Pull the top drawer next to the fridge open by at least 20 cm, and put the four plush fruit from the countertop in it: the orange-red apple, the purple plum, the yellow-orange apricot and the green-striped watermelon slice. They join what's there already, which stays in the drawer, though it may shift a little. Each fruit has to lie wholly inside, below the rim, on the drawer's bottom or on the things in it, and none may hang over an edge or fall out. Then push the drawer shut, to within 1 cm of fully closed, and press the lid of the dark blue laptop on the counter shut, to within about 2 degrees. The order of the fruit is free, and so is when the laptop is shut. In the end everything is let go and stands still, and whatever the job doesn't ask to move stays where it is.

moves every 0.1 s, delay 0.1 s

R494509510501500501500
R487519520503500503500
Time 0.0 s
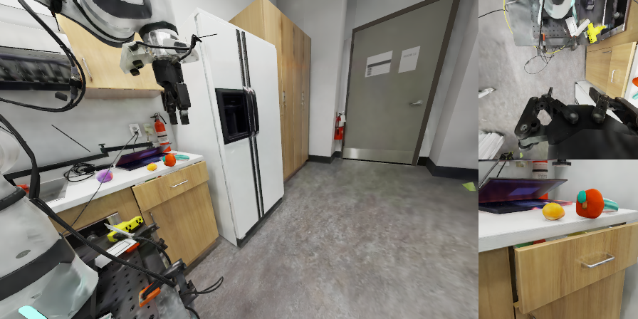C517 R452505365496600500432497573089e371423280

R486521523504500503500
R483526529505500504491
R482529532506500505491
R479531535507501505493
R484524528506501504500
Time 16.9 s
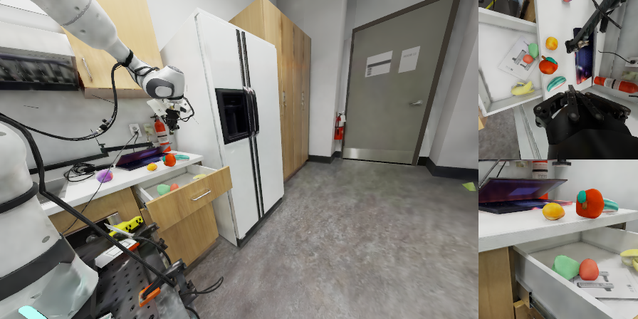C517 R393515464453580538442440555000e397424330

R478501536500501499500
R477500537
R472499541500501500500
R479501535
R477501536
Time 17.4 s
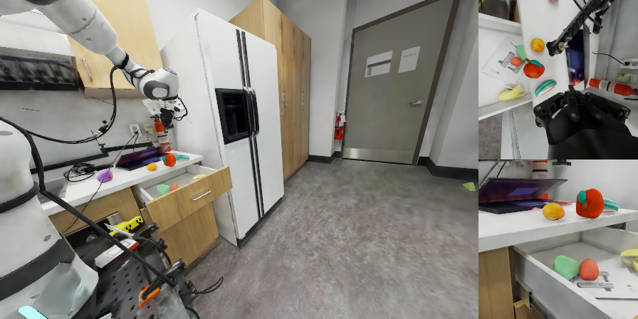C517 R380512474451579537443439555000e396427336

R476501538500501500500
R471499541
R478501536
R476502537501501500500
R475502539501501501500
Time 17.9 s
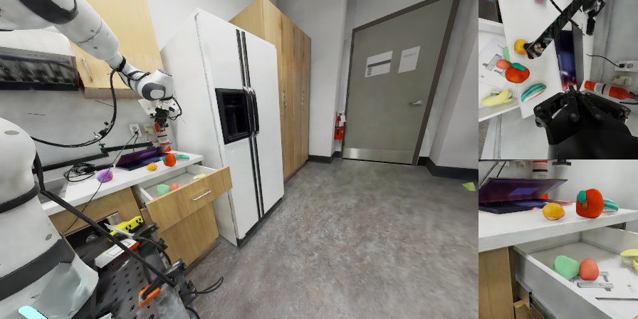C517 R369510481449578536443438555000e394430342

R470501542
R477502537
R475503538501502501500
R473503540501502501500
R470504543501502502500
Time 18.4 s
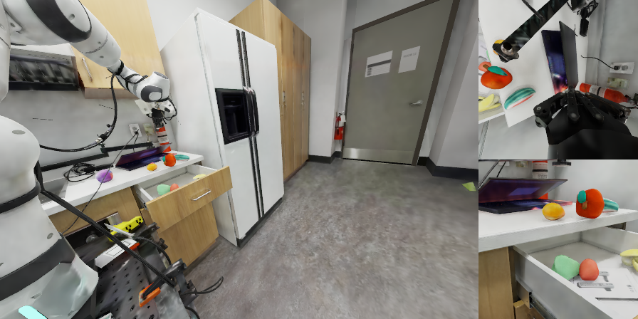C517 R359508489448577536445437554000e392435348

R477505537
R476508538
R474509540500501501500
R469510544
R476510537
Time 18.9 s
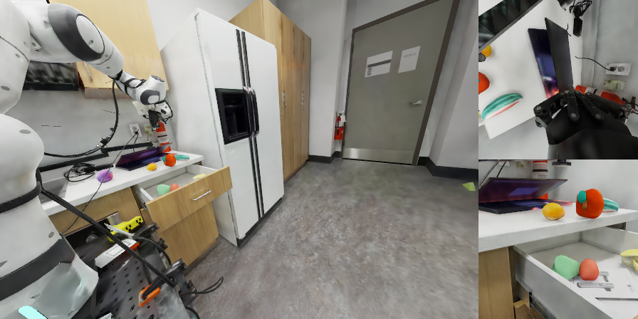C517 R346508499446576536446436554000e389442357

R476516536500501502500
R476521537
R474525539
R481521533
R483528531500501501500
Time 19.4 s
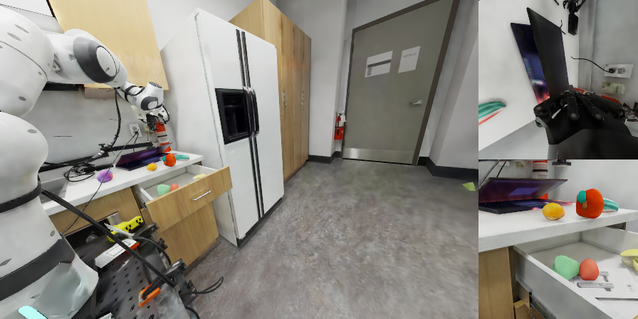C517 R335513508445575536447435554000e385453366

R487534529
R488539529
R495545524
R501548520
R510544513500502499500
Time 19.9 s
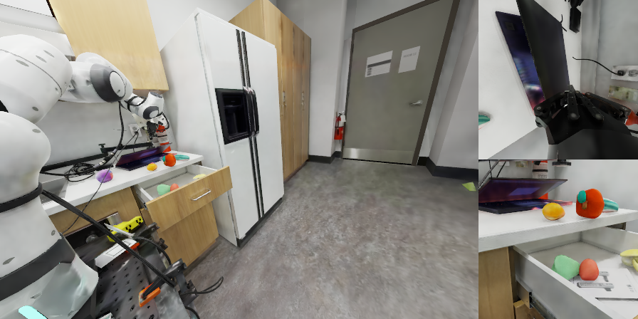C517 R329525512444575534447435555000e383463372

R516538509500502498500
R519533506500502496500
R521532504500501495500
R522534503500501494500
R521537501500501494500
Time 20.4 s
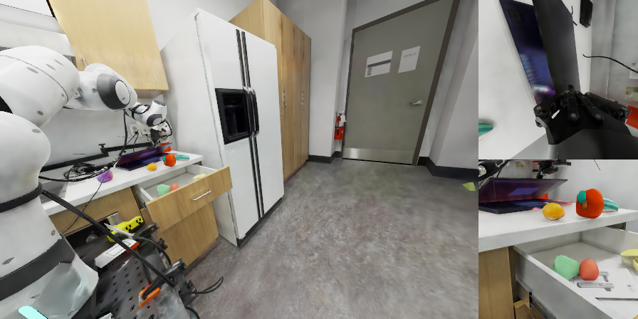C517 R333538512446578532445439557000e383468374

R519539500499501494500
R518542500499501493500
R516534502500501494500
R515533502500502494500
R513531503500502495500
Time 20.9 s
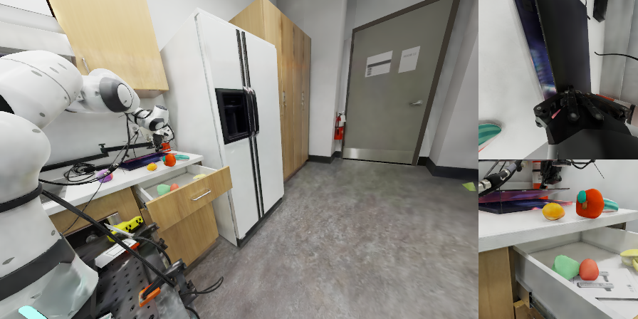C517 R335547510449581529442443559000e383471375

R512530503500502495500
R512527504500502495500
R511525505501502496500
R510523506501502496500
R509522506501502497500
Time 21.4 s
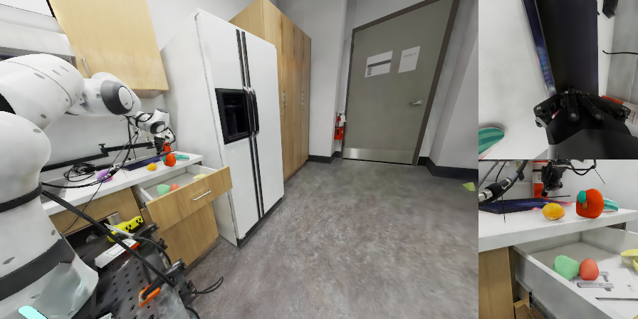C517 R336552510451583528441445559000e382472376

R509522506502502497500
R509522507502502497500
R509522507502502497500
R508519506502502497500
R508516507502502497500
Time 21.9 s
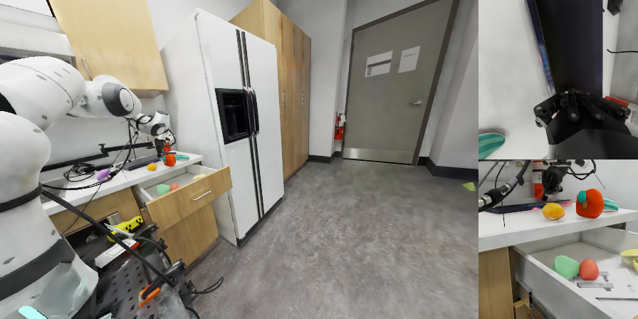C517 R337556509452583527441446560000e382474376

R508513507502501497500
R508513506502501497500
R508513506502501497500
R508513506502501497500
R508513506502502498500
R506513504
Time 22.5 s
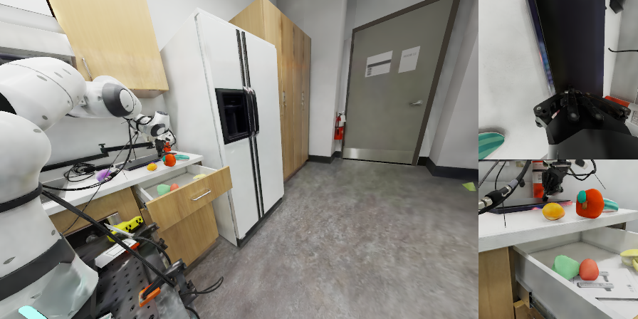C517 R337556510453583529440446559000e382474376

R505513502
R504513501
R504513500
R504513500
R505495499
R506478498
R516462487497497498500
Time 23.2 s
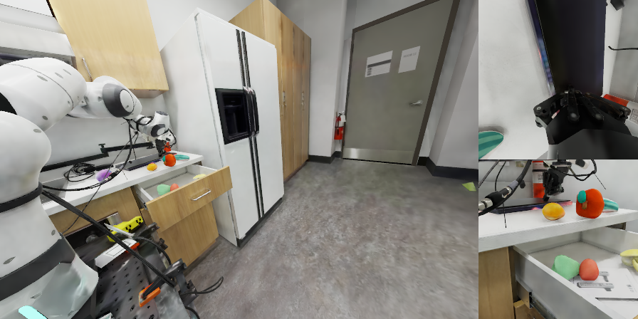C517 R338556511454584530440446559000e383473376

R525447477494494498500
R530443466491490498514
R533446458489488498513
R532456455490486497511
R531467452489485497523
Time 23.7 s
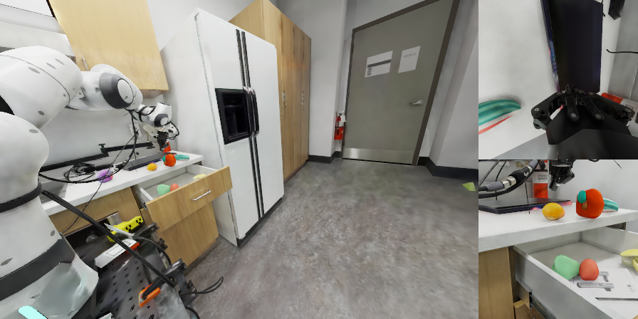C517 R348545507456587522434452557013e386468374

R530475450489484497522
R526479454489485497519
R527481454489484497531
R528482454489483497522
R524482460491484498521
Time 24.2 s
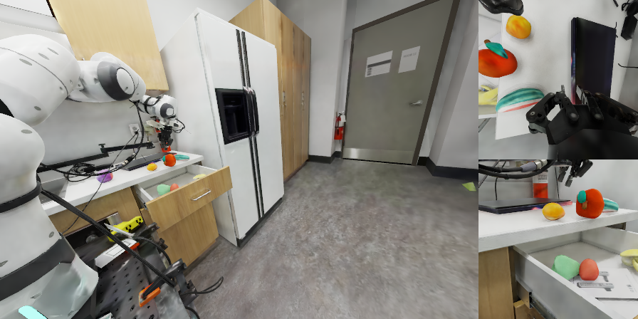C517 R361541492460591501421465549045e392463372

R526482461491484498535
R528483460491484498525
R527483462491485498522
R528484461491485498525
R528484462492486498516
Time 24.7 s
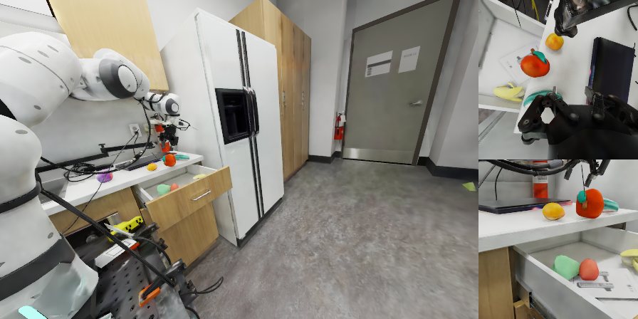C517 R371542481465593486412473540078e395462372

R526484464493487499506
R520483469494489500500
R516483471495491501500
R513483473496493501500
R510483474497494501500
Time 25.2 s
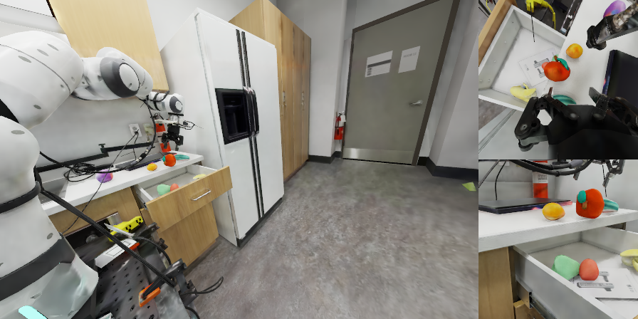C517 R381543473471592475407479531089e397462371

R508483474497495501500
R506482475497495501500
R506482475497495502500
R505482476498496502500
R505483476498496502500
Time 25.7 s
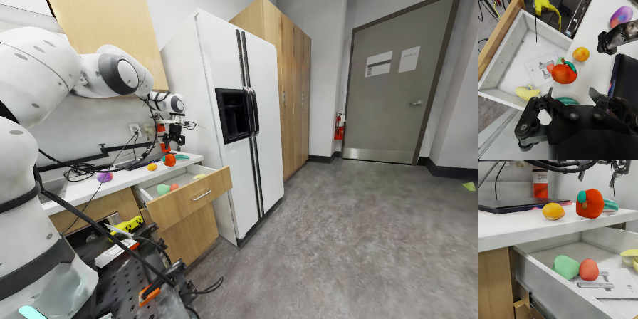C517 R385544469472592473406480529089e398460370

R505483477498496502500
R502483480498496502500
R500483483499497502500
R498482485499497502500
R498482485499497502500
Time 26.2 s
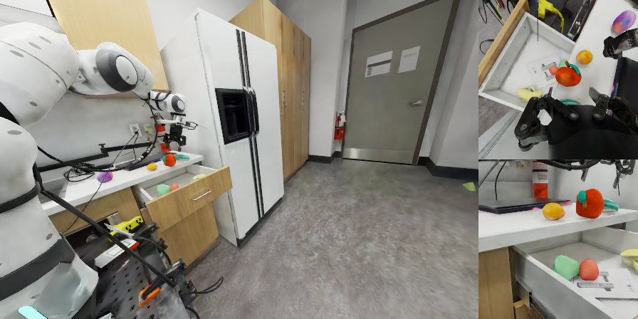C517 R387544467473592471406481528089e399458369

R498482486499497502500
R498482486499498502500
R498484487
R498487490
R497493494
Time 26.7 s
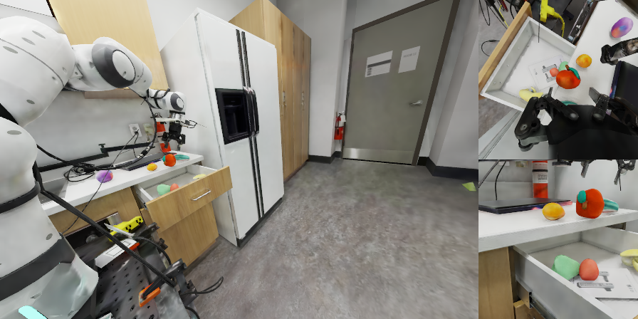C517 R387541465473592470405480526089e399456368

R497498498
R497502501
R497503502
R498502503
R498501504
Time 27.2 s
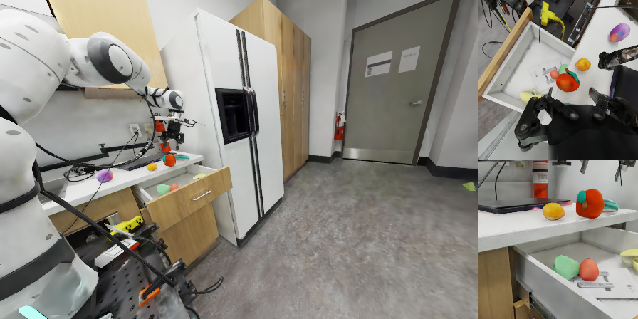C517 R387539463473591469405480526089e399454366

R499501505
R499501505
R499501505
R500501505
R500501504
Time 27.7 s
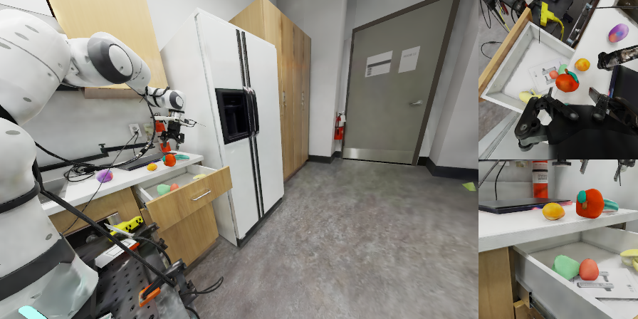C517 R386539463472591470406479526089e399454366

R500501504
R500501504
R500501504
R500501504
R500501503
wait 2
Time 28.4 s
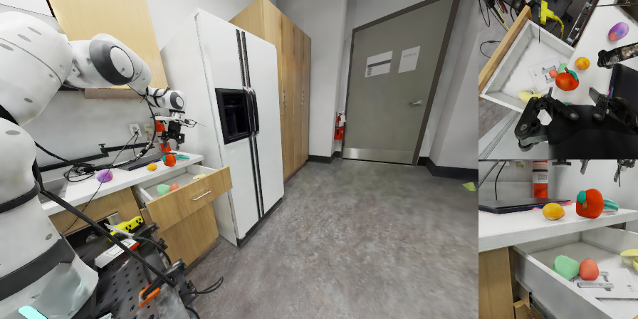C517 R386540464471591470406479526089e399455367

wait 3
R497513494
R493526489
R490538485
R488545481
R488542480
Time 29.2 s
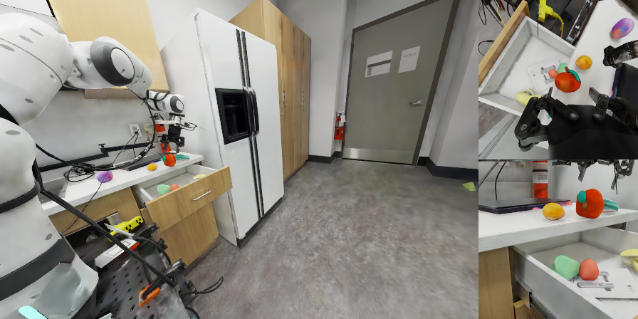C517 R384548463471591470406479527089e399455367

R489536480
R492526483
R494519485
R497510488
R498504490
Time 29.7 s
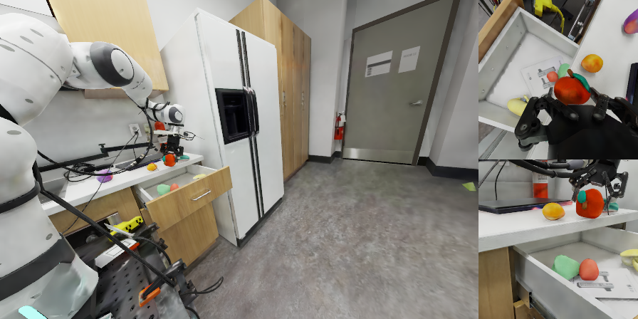C517 R381558459471591469406479527089e398455367

R499500492501499499460
R499498492501499499460
R499498492501499499460
R500498491500499499460
R501501492500499499460
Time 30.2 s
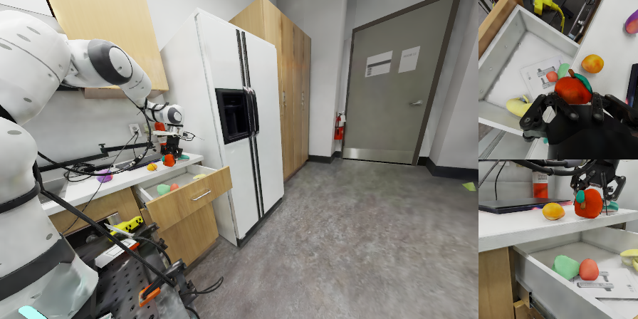C517 R381559459471591471406479526066e398454366

R502502495499500499460
R502502498500500499460
R502501501
hold
hold
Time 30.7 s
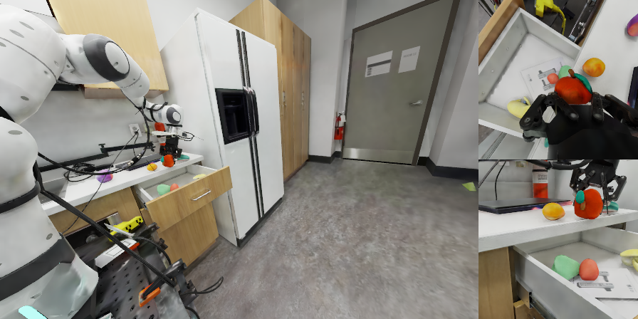C517 R381559457472591470406480526066e397452365

hold
R504488506
R508475510
R517463512500499500490
R524456510500497500490
R520466506499497500490
R514479503498498500490
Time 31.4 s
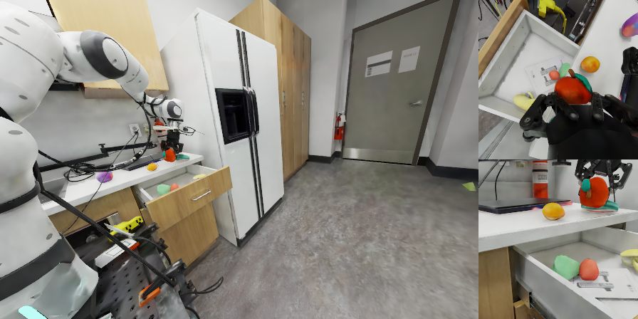C517 R385550460473592473405480525066e398451364

R508491500497498500490
R505498499497498500490
R504499499497499500490
R504500499497499500490
R504500501
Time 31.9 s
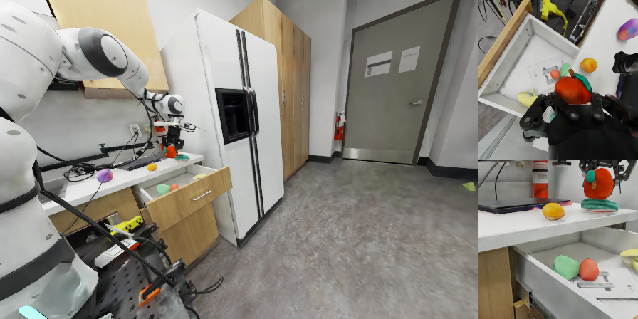C517 R387546460473592472405479524066e398450363

R504501503
R502502503
R500502503
R499501502
hold
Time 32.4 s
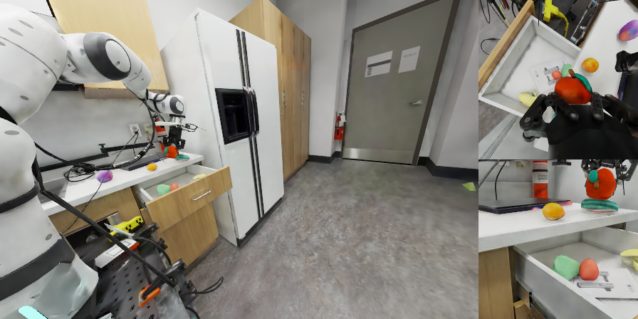C517 R388547460473592470405480523066e399452365

hold
hold
hold
hold
hold
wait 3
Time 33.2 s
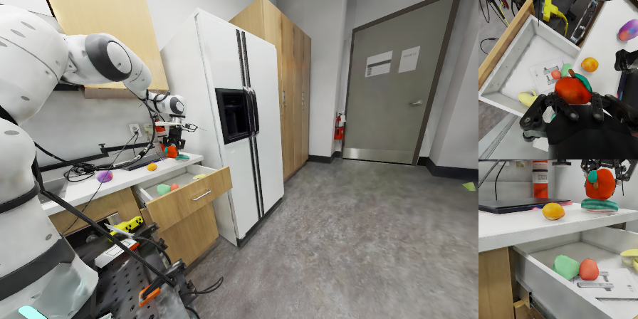C517 R388547461473592470405480523066e399452365

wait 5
R514495496501496499490
R528491494503492499490
R533489493504491499490
R538494488505488499490
R541502483506485499490
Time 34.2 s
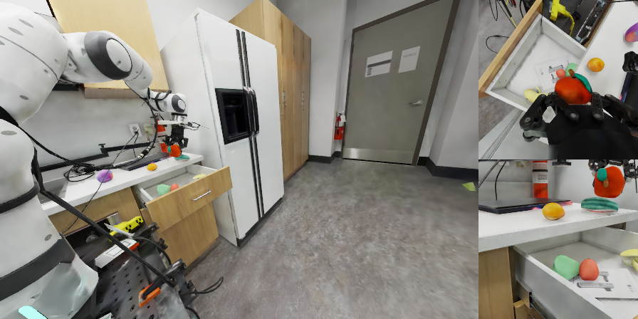C517 R395545460476593471404481518066e401451364

R542509479507483499490
R530510484506487499490
R527517484507486498490
R526523484509484498490
R526526483510482498490
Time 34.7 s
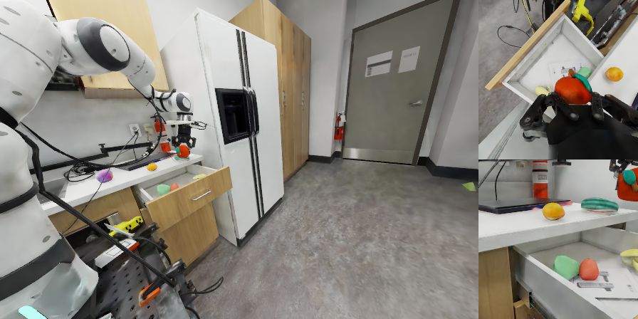C517 R408548455482595472402482502065e404448360

R527531480510481498490
R527533479510481497490
R524532480510482497490
R521534480510482497490
R520536480510481497490
